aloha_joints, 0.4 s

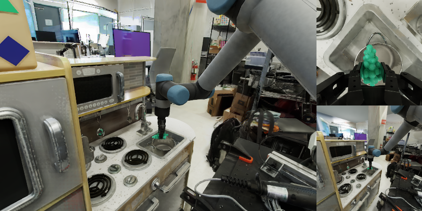R joints -205 -37 88 -141 -90 -71, 681 -167 63, 1 0 -100, 72 -70 1, 33. Camera 237 397 488, 60 -72 -35, -76 -65 5
[-3.574, -0.646, 1.536, -2.467, -1.570, -1.231, 0.39]

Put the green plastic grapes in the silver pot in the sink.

[-3.614, -0.626, 1.514, -2.459, -1.570, -1.271, 0.00]
